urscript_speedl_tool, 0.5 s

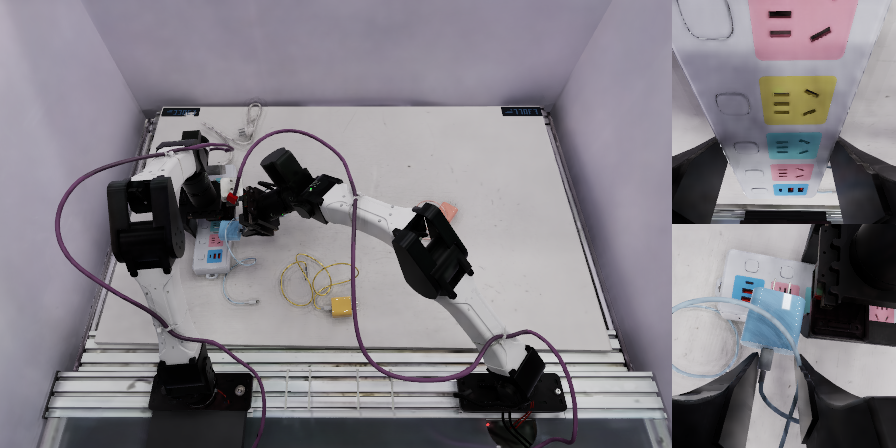R -225 858 515, -87 49 -7, -15 -14 98, 29. L -318 937 549, 2 100 1, 100 -2 6, 80. Camera 962, -2 86 52, 100 3 0

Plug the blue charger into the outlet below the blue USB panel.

speedl(in_tool([0.056, 0.028, -0.024, -0.04, 0.08, -0.15]), a=5) # right
rq_move(187) # right
speedl(in_tool([0.000, 0.000, 0.001, 0.00, 0.00, 0.00]), a=5) # left
rq_move(63) # left
